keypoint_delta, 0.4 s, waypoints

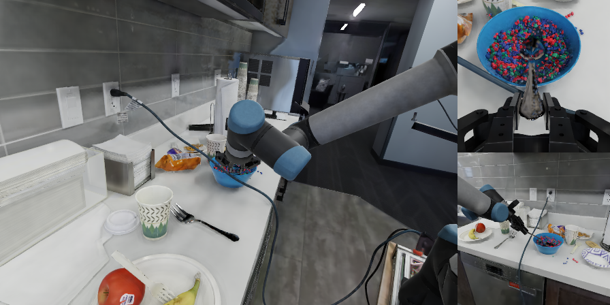R 58 340 708, 3 74 67, 100 0 -4, 22. Camera 460, 4 38 92, 99 -10 0

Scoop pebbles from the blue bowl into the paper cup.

R501508502524502498479502499
